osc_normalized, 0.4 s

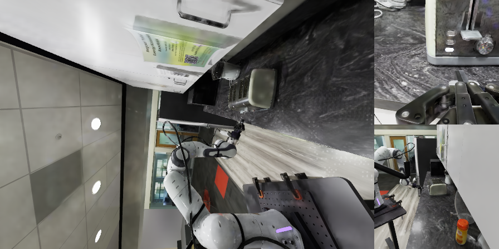R 647 49 48, 76 -53 -36, -57 -82 2, 0. Camera 132 -601 631, 54 83 -15, 1 -18 -98

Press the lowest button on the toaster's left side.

[0.002, 0.001, 0.003, 0.000, 0.000, 0.000, 1.00]
